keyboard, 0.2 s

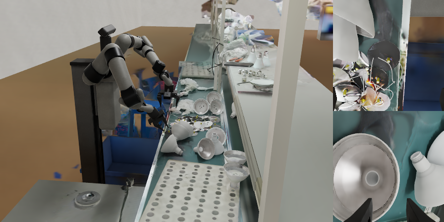R -7 738 1744, 58 81 5, 80 -58 15, 29. L 12 673 1936, -2 100 -1, -99 -2 11, 89. Camera 879, 0 34 94, 100 0 0

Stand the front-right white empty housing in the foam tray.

R> w2 L> x1
